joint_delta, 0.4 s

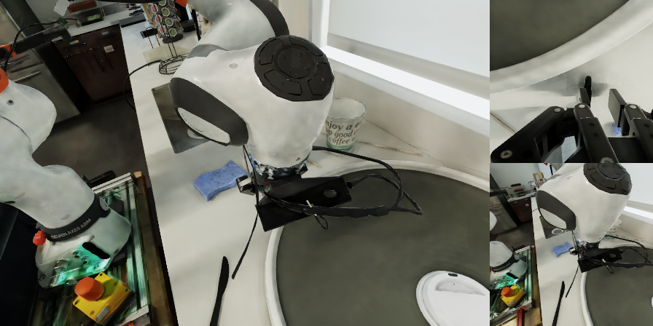R joints -19 5 -13 -138 31 129 -137, 409 -167 20, 4 41 -91, -99 14 2, 26. Camera 283 -482 415, 20 71 -67, 89 -41 -18

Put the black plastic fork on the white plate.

R503529506504519532479501
